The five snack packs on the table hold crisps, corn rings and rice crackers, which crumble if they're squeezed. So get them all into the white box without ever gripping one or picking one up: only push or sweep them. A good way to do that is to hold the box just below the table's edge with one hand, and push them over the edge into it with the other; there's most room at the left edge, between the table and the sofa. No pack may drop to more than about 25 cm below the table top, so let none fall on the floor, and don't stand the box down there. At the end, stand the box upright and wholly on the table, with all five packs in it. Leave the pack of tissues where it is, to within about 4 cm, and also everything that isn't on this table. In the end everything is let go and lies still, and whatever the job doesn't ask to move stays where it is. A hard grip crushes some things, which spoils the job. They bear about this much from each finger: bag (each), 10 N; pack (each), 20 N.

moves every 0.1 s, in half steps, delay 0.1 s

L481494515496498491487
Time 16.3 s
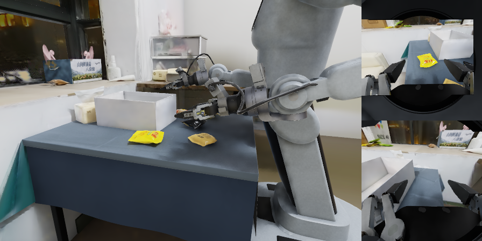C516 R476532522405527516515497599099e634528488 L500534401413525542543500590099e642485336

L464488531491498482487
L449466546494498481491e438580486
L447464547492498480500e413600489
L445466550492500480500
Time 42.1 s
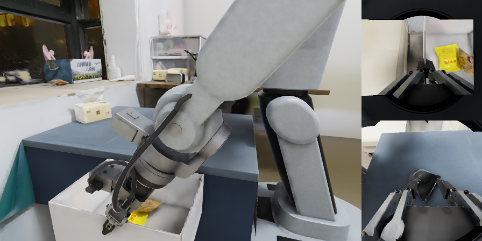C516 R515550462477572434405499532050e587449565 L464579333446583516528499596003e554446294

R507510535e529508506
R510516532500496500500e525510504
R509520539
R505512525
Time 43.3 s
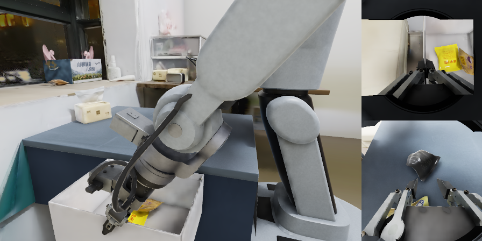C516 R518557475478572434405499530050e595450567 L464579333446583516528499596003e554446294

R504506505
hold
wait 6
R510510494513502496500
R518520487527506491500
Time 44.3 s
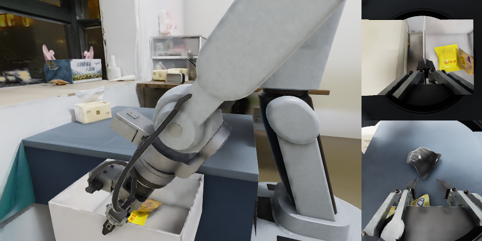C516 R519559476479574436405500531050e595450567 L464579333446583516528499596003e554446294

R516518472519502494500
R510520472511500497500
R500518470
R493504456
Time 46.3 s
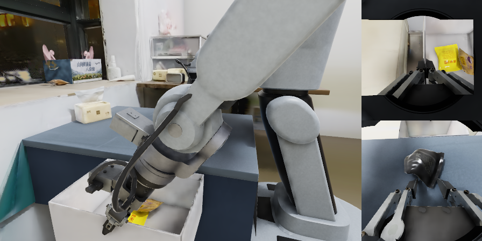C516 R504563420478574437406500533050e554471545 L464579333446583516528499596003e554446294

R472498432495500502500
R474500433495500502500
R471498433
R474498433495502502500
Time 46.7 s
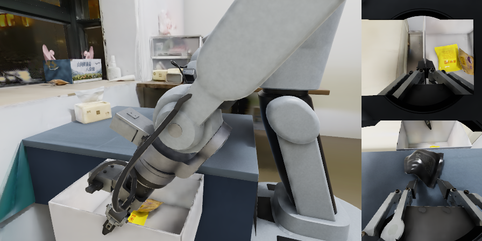C516 R499563407477572435406499533050e547477535 L464579333446583516528499596003e554446294

R472498432
R473500434e462510442
R472498432e460506439
R471498433
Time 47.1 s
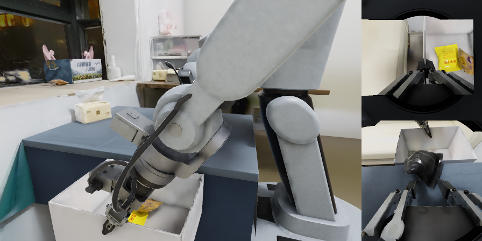C516 R495563393476570433406500533050e541480525 L464579333446583516528499596003e554446294

R470498437
R470496435
R481480485502500501500
R495466536503498499500
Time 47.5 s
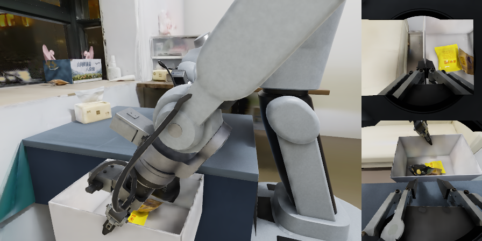C516 R490562381477570433405500533050e535481515 L464579333446583516528499596003e554446294

R497456566
R502454562502498501500
R508458558503496499500e507444551
R507462560e507440548
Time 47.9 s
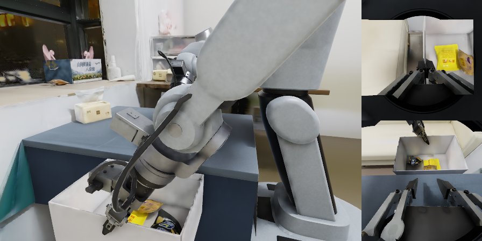C516 R490555392478572434405500532050e537474523 L464579333446583516528499596003e554446294

R505474568504496500500
R510484573504496500500
R508490572504496500500
R507496573
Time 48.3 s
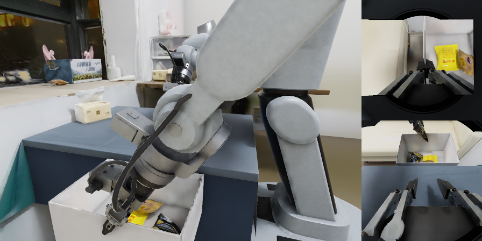C516 R491550405480573435404499529050e540465533 L464579333446583516528499596003e554446294

R505498573503496499500
R507500573e527458539
R505500573504498500500e526460536
R509502574504496500500
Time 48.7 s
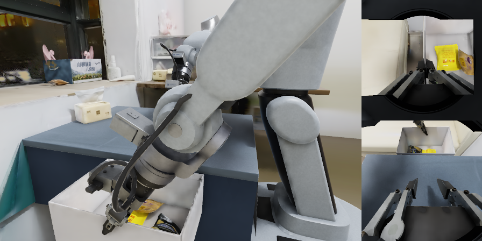C516 R493550419482574436404499527050e546458541 L464579333446583516528499596003e554446294

R507500573504496500500
R506500575
R505498573504498500500
R507500573504496500500
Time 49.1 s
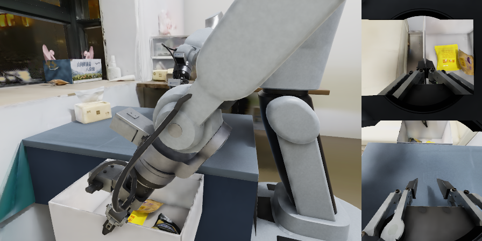C516 R494550434483576437403499524050e553453548 L464579333446583516528499596003e554446294

R505498573
R504500574503498499500
R503500576505498498500
R502500575e543498527
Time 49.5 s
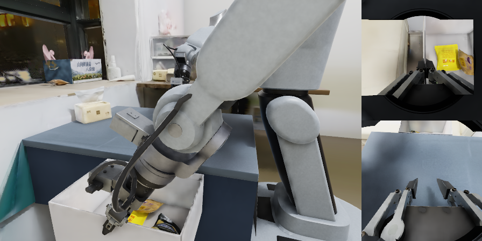C516 R496550448486578439402499521050e560449554 L464579333446583516528499596003e554446294

R502500575503498499500e545502526
R503500573503498499500
R498496573
R502498575504498500500
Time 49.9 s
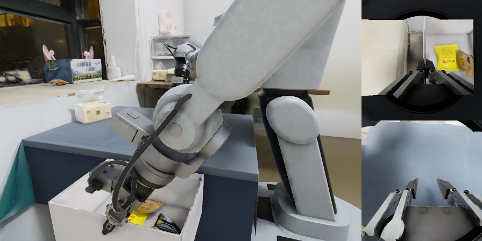C516 R497551461488579440402499519050e567448558 L464579333446583516528499596003e554446294

R503500578
R501498577504498500500e537500515
R502500580e537502515
R498498551502500501500
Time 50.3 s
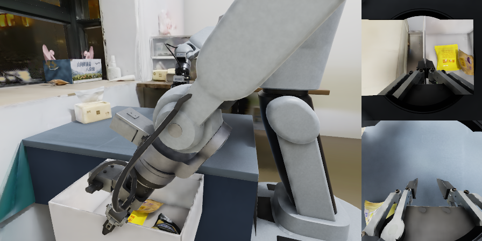C516 R499551478490581442401499516050e575446562 L464579333446583516528499596003e554446294

R501500555503498499500
R504498565
R500500583504500500500
R499500558
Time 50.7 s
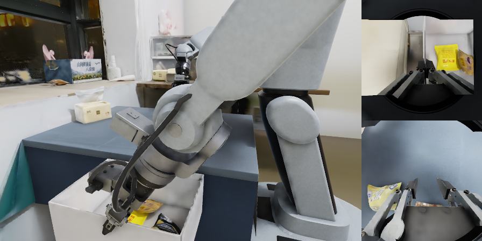C516 R500550489491581443401499514050e579446563 L464579333446583516528499596003e554446294

R499498554502498501500e520506506
R504500565503496499500e523508507
R502500580
R498498553502500501500
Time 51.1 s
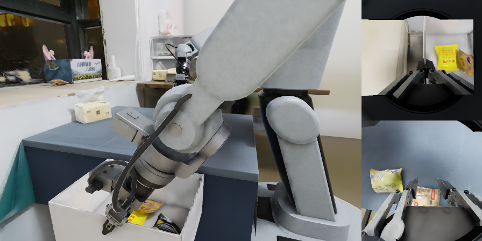C516 R501551501493583444401500512050e583446564 L464579333446583516528499596003e554446294

R499498554504500502500
R502498562504498500500
R503500578504498500500
R503502578
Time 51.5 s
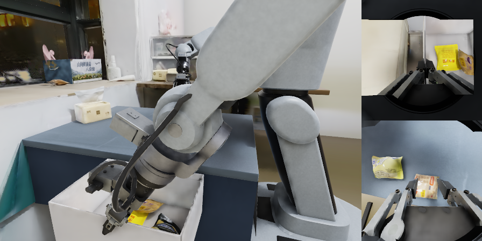C516 R502551513494584446400499510050e585446565 L464579333446583516528499596003e554446294

R501500550
R501510541503502499500
R501514537
R502518539e500516500
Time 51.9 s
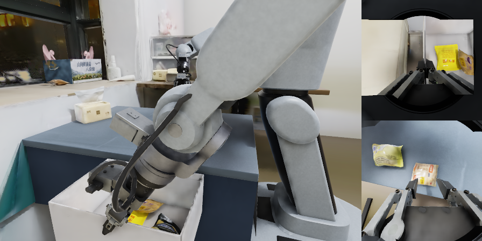C516 R502551523494584447400499509050e586446565 L464579333446583516528499596003e554446294

R502514526e500516500
R500512518
R498512517
R499512515
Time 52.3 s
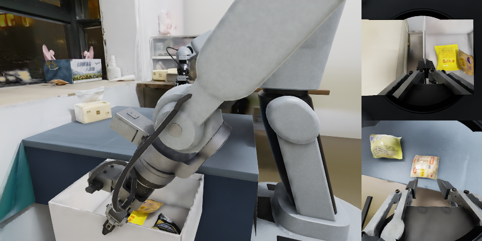C516 R503555528494585447400499509050e586448565 L464579333446583516528499596003e554446294

R499510511
R499510511
R501512512
R502512510
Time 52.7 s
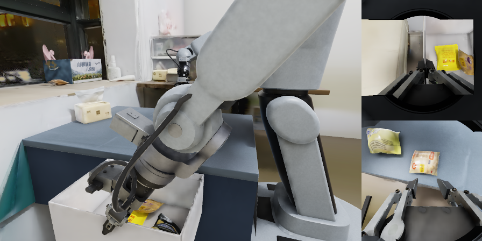C516 R503557531494585447400499510050e586449565 L464579333446583516528499596003e554446294

R501508507
R499504502
hold
hold
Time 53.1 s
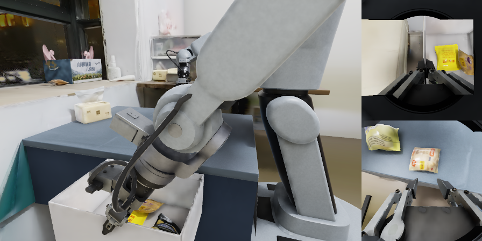C516 R503558532494585447400499510050e585450565 L464579333446583516528499596003e554446294

hold
R504514493
R508528488
R511530488
R506524488
R498512474
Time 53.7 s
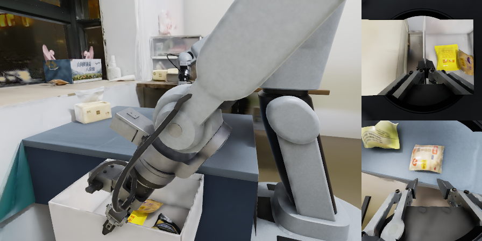C516 R504562530494585447400499510050e585451565 L464579333446583516528499596003e554446294

R496506460
R495500441
R494498429497498501500
R493496422
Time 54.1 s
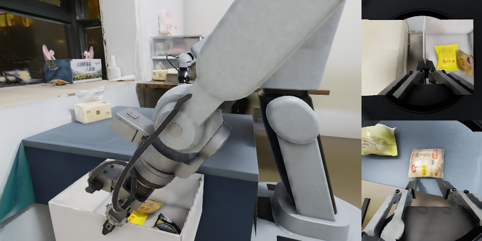C516 R503564522494585447401500510050e584452564 L464579333446583516528499596003e554446294

R493496422496500500500
R493496422495500502500e495518497
R493498422495498502500e493522496
R493496422
